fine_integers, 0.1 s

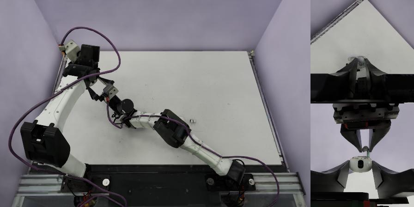R 398 290 205, 48 64 60, 72 -68 14, 54. L 418 303 247, 67 49 -56, 67 -71 19, 18. Camera -169 6 949, 52 0 -86, -1 -100 -1
39776,28966,20516,-10026,-6126,-21777,5363,41803,30322,24688,-23820,-10889,-13743,1812

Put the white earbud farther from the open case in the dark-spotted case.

39776,28965,20551,-10018,-6120,-21781,1239,41882,30512,24352,-23825,-10942,-13870,1086
